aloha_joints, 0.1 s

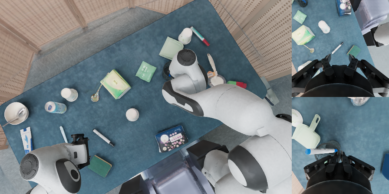R joints -2 15 1 -136 0 151 56, 509 -257 87, 0 0 -100, -98 21 0, 6. L joints -6 -19 12 -149 -9 125 76, 386 260 234, -7 -20 -98, -94 34 0, 65. Camera 368 -15 1141, 11 -6 -99, -46 -89 0
[-0.098, -0.339, 0.213, -2.605, -0.149, 2.173, 1.333, 0.76, -0.033, 0.266, 0.013, -2.374, -0.002, 2.640, 0.980, 0.07]

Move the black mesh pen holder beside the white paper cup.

[-0.139, -0.140, 0.274, -2.483, -0.247, 2.151, 1.562, 0.72, -0.031, 0.211, 0.015, -2.379, -0.002, 2.591, 0.984, 0.00]
